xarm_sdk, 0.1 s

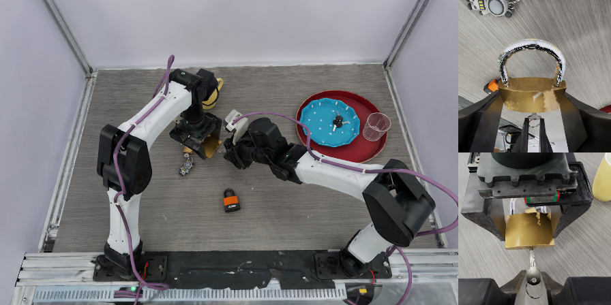R 295 28 127, 48 72 -50, 83 -56 -2, 19. L 329 91 115, -3 1 -100, 86 -52 -2, 67. Camera -173 7 954, 49 2 -87, -1 -100 -3
right.set_servo_cartesian([294.7, 28.4, 126.7, -177.9, -60.1, 54.1])
right.set_gripper_position(190)
left.set_servo_cartesian([329.1, 90.6, 114.8, -178.6, 0.5, 59.0])
left.set_gripper_position(654)

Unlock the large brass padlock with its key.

right.set_servo_cartesian([294.7, 28.2, 126.4, -177.8, -60.0, 54.0])
right.set_gripper_position(126)
left.set_servo_cartesian([330.3, 90.2, 115.3, -178.9, -0.2, 59.5])
left.set_gripper_position(255)
